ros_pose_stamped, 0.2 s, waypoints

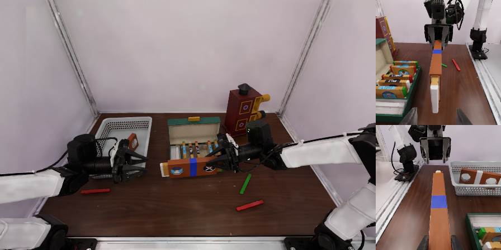R 222 -65 172, -9 97 -22, 100 9 0, 21. L 196 153 183, 11 -98 -13, -99 -11 -1, 42. Camera -176 10 659, 77 0 -63, 0 -100 0
right_pose: {position: {x: 0.2224, y: -0.0649, z: 0.1725}, orientation: {x: -0.526, y: -0.576, z: -0.423, w: 0.462}}
right_gripper: {position: 0.0209}
left_pose: {position: {x: 0.1958, y: 0.1534, z: 0.1829}, orientation: {x: 0.561, y: -0.503, z: 0.493, w: 0.435}}
left_gripper: {position: 0.0416}

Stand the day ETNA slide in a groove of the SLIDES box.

right_pose: {position: {x: 0.2140, y: -0.1359, z: 0.1453}, orientation: {x: -0.538, y: -0.561, z: -0.437, w: 0.452}}
right_gripper: {position: 0.0000}
left_pose: {position: {x: 0.2180, y: 0.0869, z: 0.1490}, orientation: {x: 0.561, y: -0.521, z: 0.494, w: 0.412}}
left_gripper: {position: 0.0357}
